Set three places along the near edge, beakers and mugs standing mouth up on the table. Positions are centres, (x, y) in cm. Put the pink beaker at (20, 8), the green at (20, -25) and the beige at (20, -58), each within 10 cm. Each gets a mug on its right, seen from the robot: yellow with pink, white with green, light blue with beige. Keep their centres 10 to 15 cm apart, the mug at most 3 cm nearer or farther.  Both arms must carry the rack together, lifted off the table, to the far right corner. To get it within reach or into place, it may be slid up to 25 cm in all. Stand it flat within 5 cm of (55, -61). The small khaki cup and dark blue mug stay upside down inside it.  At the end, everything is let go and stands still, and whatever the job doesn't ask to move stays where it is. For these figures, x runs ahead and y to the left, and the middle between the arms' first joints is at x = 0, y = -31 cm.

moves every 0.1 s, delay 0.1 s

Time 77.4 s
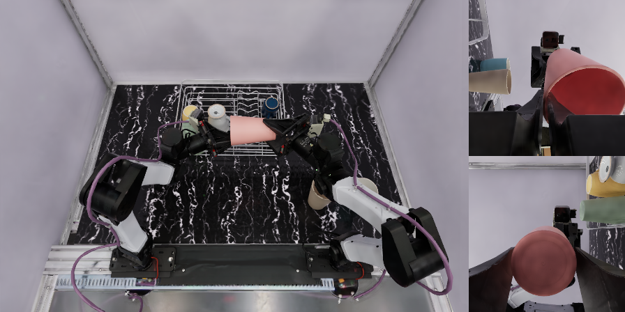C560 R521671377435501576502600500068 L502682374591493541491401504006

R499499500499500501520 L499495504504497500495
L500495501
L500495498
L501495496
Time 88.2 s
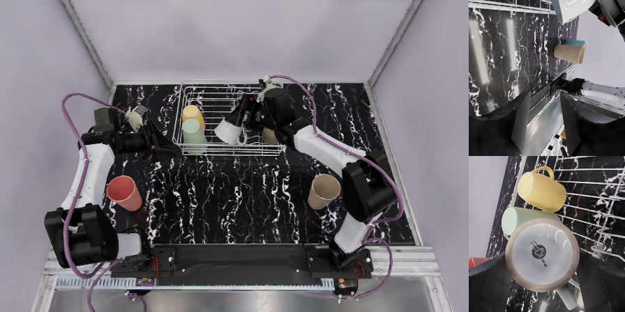C560 R499688397435541564569567527068 L457684364580546539549413503037

R520438487501518532490 L542478526504498476500
R521439488501519532490 L542476527505498476500
R522439488502519532490 L541473527506497476500
R522440488503518532490 L540473528506497477500
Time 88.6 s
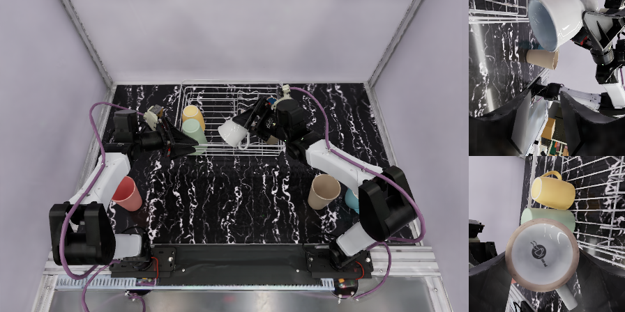C560 R505683390438534571557582510068 L471682368587529539530405505037

R516444493505514527490 L527478524505497483500
R516445494506514526490 L523479524505496484500
R515447494506513526490 L519481524506494486500
R514452493506512523490 L516486521505494488500
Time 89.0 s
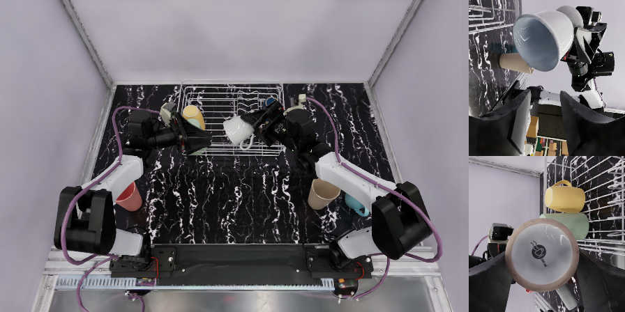C560 R510678387443526578543590500068 L481679372592514537513401504037

R512452491507511523490 L517489519504494489500
R510450492508510522490 L513488518504493490500
R509452492508509521490 L512489518504493490500
R510454494508509520490 L510491516503494491500
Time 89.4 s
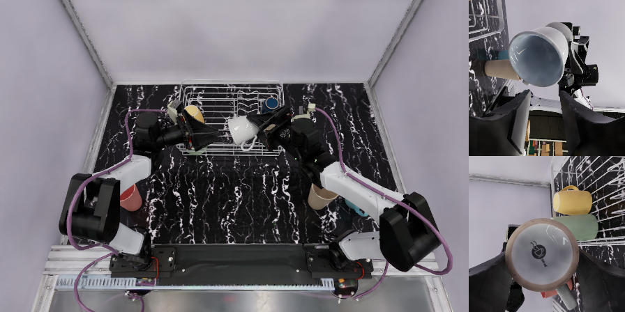C560 R513676383448522583531595495068 L486677374593505537504400503037

R509454495508509520490 L508492516503494490500
R509456495508509520490 L507492515503494490500
R508458496508508519490 L505493513503494492500
R508457496509509521490 L505492513503494490500
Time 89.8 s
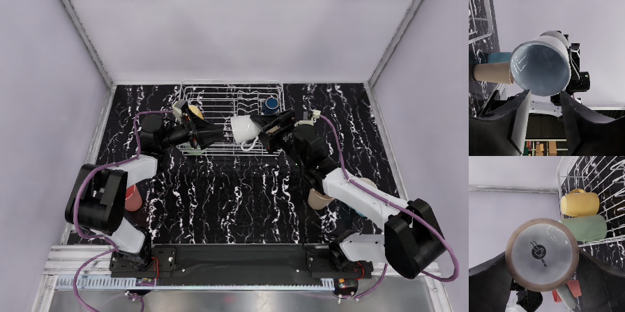C560 R515674382452518586522597492068 L489676376593498537497400504037

R508457496509511523490 L505491513503494488500
R507457496509509521490 L504493512503494489500
R507456498509507517490 L502494511502494492500
R508455500510505515490 L499491509504494494500
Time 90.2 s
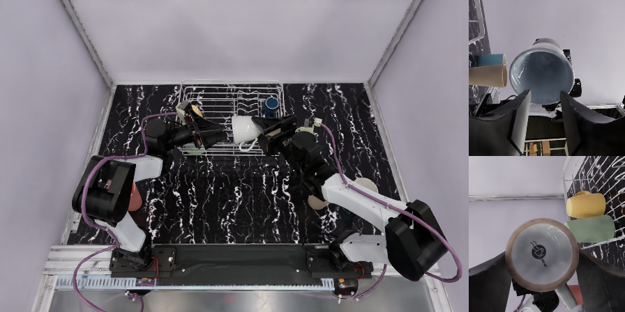C560 R515674381456514589513599491068 L492677377592492537489401505037

R507457500510504513490 L498490509504494496500
R506459499510503512490 L498493509503494497500
R506461499509503511490 L499496510502494497500
R505465499508503510490 L499497509502494498500
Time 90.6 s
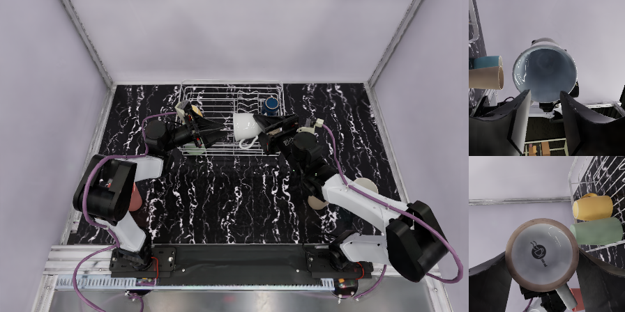C560 R516670381458509590507600493068 L491675377591488539487401502037

R503473499506502507490 L499499507501496498500
R501485500504501504490 L499500504
R498494501
R497498501
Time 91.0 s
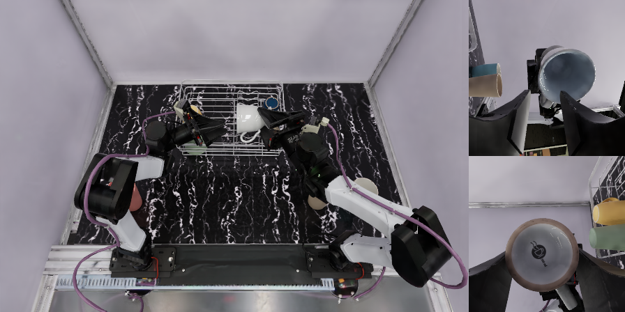C560 R518663381460501591501600499068 L491674379590486542485401500037

R497500500
R497501500
R498501501
R498501501
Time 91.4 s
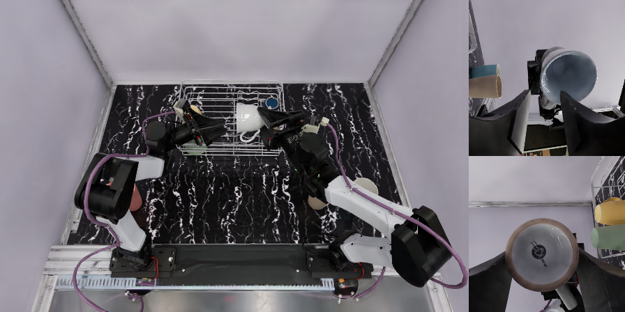C560 R517663380459500591500600500068 L491674379589486543485401500037

R499501501
R499501501
R499501501
R499502501
R499502501
R499503500
R499503500
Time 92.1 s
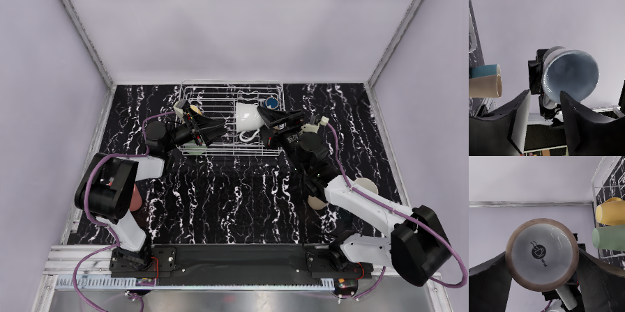C560 R517663381459500591500600500068 L491674379589486543485401500037

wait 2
L507500501500501500500
L514501503500502499500
L524499503
L531493504501501498500
L532483506503499497500
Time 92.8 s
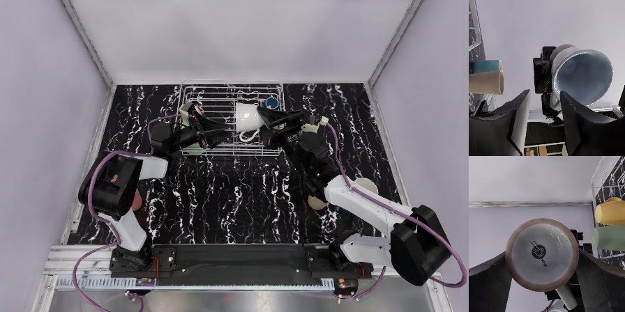C560 R517663381459500591500600500068 L497678378591488539486401505037

L531480508504497497500
L523485510503496498500
L517489511502496499500
L508491512502495500462
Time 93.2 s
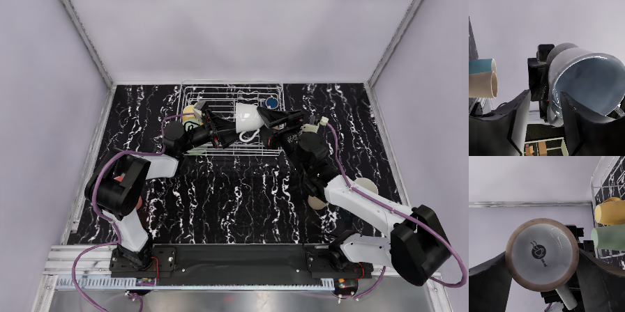C560 R517663381459501591500600499068 L505675377592486537484401503037

L504491511502496500462
L502492510503496500476
R499494499 L502493507504497501491
R499494499 L502494507504497501491
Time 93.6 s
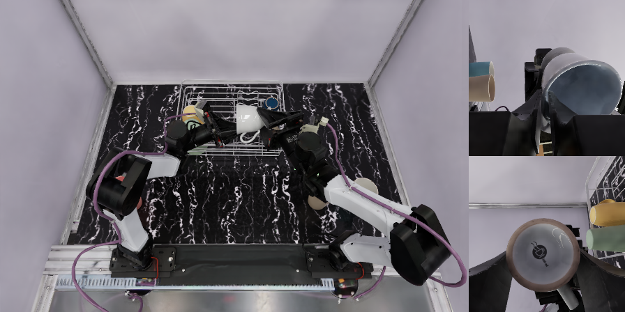C560 R517665381460503592503600498068 L506674378591486539483402505009

R499494499 L502494507504497501491
R499495498501499502521 L502494507504497501491
R499496498500498502521 L501495506504497501491
R498497497500498501520 L500496505504497500492
R498501498 L499494503502499498494
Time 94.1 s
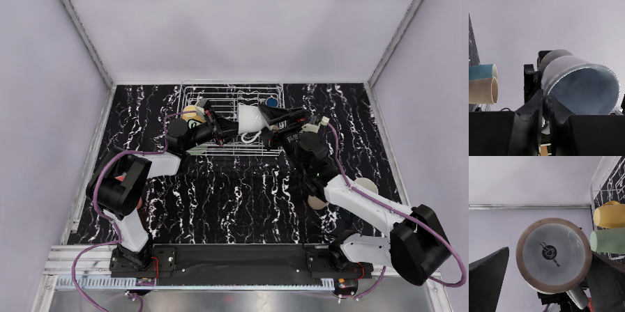C560 R518663382461501592501600500087 L507674379591487539485401502007

R498501497 L499494502500499498494
R498501498 L499494502500499498494
R498502498 L499495502
R506502498 L492496502
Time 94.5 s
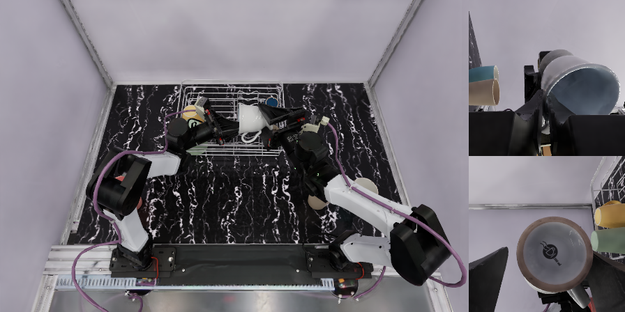C560 R518663381461500592501600500088 L507674379591487540485401500007

R513502498 L484496501
R525502499 L471497500
R536503500 L458499500
R536509506499503493500 L458503495499501505494
